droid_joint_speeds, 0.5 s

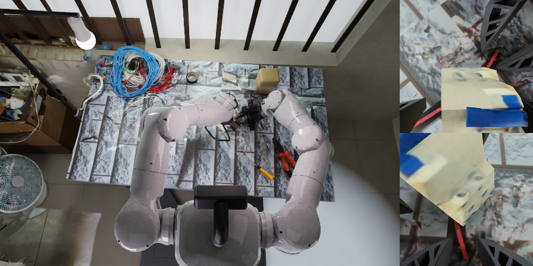R joints -12 -65 -45 -43 68 -18 52, 502 -130 11, -2 61 -79, 100 3 0, 24. L joints -10 -98 54 -67 -144 31 11, 484 -64 50, 20 -16 -97, -65 -76 -1, 89. Camera -23 48 1292, 34 1 -94, 3 -100 0

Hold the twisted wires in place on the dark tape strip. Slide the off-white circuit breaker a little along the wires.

[0.00, 0.00, 0.00, 0.00, 0.00, 0.00, 0.00, 1.00, 0.00, 0.00, 0.00, 0.00, 0.00, 0.00, 0.00, 0.47]
